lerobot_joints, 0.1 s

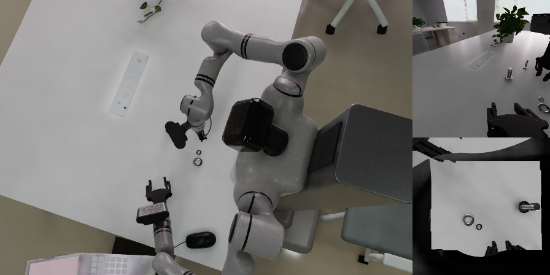R joints 62 104 -143 -93 -119 -86 218, 228 -65 70, -1 -2 -100, 74 -68 0, 26. L joints 1 -84 120 79 57 42 -79, 310 162 94, 42 -72 -54, -86 -50 0, 47. Camera 107 224 1288, 7 -23 -97, -95 -31 0
{"right_j1.pos": 61.6, "right_j2.pos": 104.2, "right_j3.pos": -143.4, "right_j4.pos": -93.2, "right_j5.pos": -119.2, "right_j6.pos": -85.6, "right_j7.pos": 218.3, "right_grip.pos": 42, "left_j1.pos": 1.3, "left_j2.pos": -84.0, "left_j3.pos": 119.6, "left_j4.pos": 79.5, "left_j5.pos": 56.6, "left_j6.pos": 41.9, "left_j7.pos": -79.2, "left_grip.pos": 76}

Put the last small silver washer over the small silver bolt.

{"right_j1.pos": 65.1, "right_j2.pos": 113.9, "right_j3.pos": -148.4, "right_j4.pos": -85.1, "right_j5.pos": -123.3, "right_j6.pos": -80.4, "right_j7.pos": 212.1, "right_grip.pos": 40, "left_j1.pos": 1.3, "left_j2.pos": -84.0, "left_j3.pos": 119.6, "left_j4.pos": 79.5, "left_j5.pos": 56.6, "left_j6.pos": 41.9, "left_j7.pos": -79.2, "left_grip.pos": 78}
